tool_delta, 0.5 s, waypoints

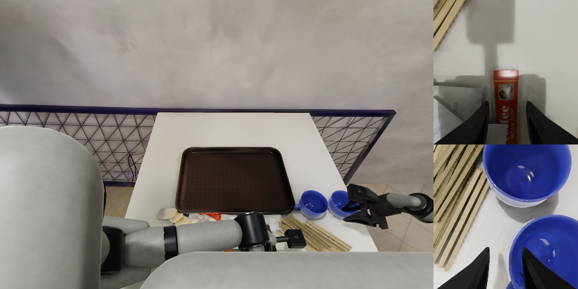R 410 632 312, -52 84 17, 25 -4 97, 32. L 147 670 202, 31 95 -1, 7 -4 -100, 37. Base. Camera 691, 0 72 70, 100 0 0

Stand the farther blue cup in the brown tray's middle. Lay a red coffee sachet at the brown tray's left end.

R498501505500499500499 L499499507500500500501 B500500500
